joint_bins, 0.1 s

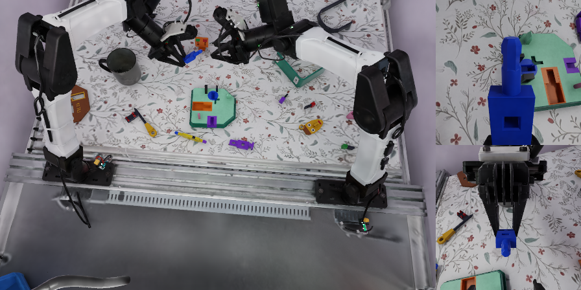R joints 38 116 88 -12 -46 -18, 340 20 178, -2 89 -45, 98 -8 -19, 42. L joints -23 120 96 -60 44 63, 338 121 119, -20 -67 -72, -98 9 19, 23. Camera -154 -21 854, 31 2 -95, 8 -100 1

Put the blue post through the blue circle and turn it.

128 128 128 128 127 127 116 128 127 127 129 127 128 0
